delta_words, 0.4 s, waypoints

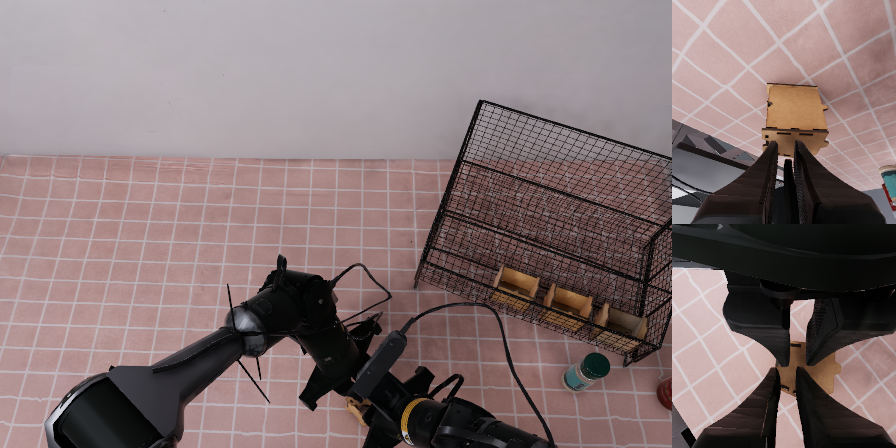R 54 855 167, -37 88 29, 62 0 78, 14. L 36 855 192, 36 88 -30, 65 -1 76, 12. Camera 939, 0 88 47, 100 -1 0

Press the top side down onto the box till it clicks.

R right 1 down 6 away 2 tipaway 0 open 1 L down 8 near 3 cw 1 close 1
